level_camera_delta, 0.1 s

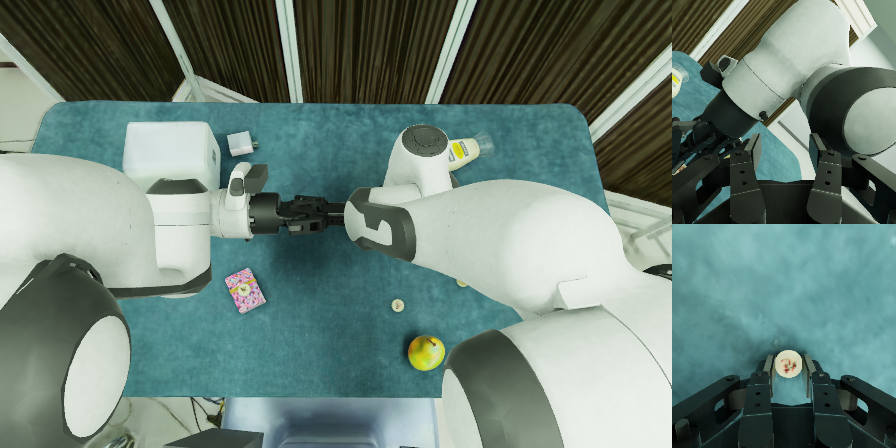R 139 831 340, 1 100 0, 71 -1 -71, 24. L 13 646 281, 100 0 0, 1 -71 -71, 44. Camera 854, 1 93 37, 100 -1 0

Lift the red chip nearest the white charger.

R498493500500500507476 L500500500500500500499
